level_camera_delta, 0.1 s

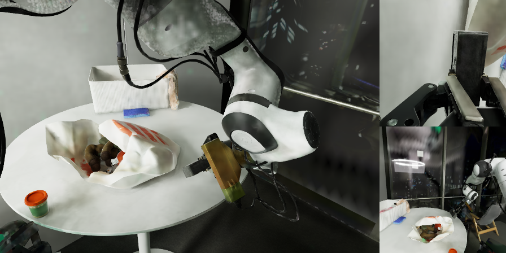R 57 432 613, -50 64 59, -45 -77 46, 31. Camera 516, 1 46 89, 100 -3 0

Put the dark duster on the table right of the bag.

R509543507497501503469
